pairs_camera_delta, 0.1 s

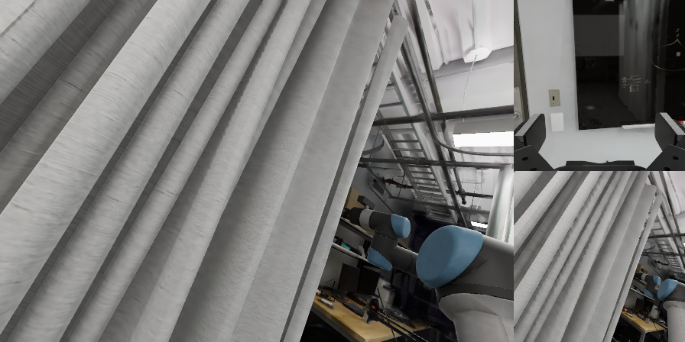R 359 186 933, -51 -3 86, 76 45 47, 85. Camera 486, 41 -89 20

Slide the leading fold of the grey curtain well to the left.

position x=-16 y=-15 z=-18 rotation rx=+0.9 ry=-1.2 rz=+0.3
